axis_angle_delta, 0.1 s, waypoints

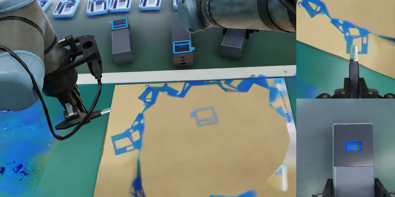R 745 -114 26, 23 -7 -97, -31 -95 -1, 60. L 386 238 126, 3 -9 -100, -93 -38 0, 17. Camera -12 -16 673, 62 16 -77, 9 -99 -14

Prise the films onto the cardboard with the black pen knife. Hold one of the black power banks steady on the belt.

right position: 0.0 0.0 3.0; rotation: 0.57 -0.14 0.81 0.6; gripper: 8.0
left position: 0.0 0.0 0.0; rotation: -0.66 -0.37 -0.65 0.1; gripper: 0.0
